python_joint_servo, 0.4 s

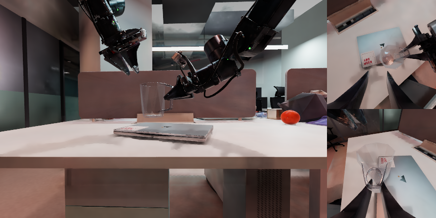R joints 22 104 64 9 -41 -21, 400 -19 131, 35 85 -40, 92 -39 -2, 18. L joints -22 99 97 -50 9 13, 408 97 214, 47 -38 -80, -63 -78 0, 41. Camera -41 -7 105, 100 2 -2, 2 -100 -1
right.servo_j([0.378, 1.820, 1.114, 0.165, -0.719, -0.360])
right.gripper.move(0.018)
left.servo_j([-0.384, 1.736, 1.691, -0.866, 0.153, 0.222])
left.gripper.move(0.041)

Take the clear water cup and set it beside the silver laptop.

right.servo_j([0.382, 1.823, 1.133, 0.148, -0.742, -0.367])
right.gripper.move(0.000)
left.servo_j([-0.386, 1.735, 1.695, -0.870, 0.156, 0.227])
left.gripper.move(0.040)
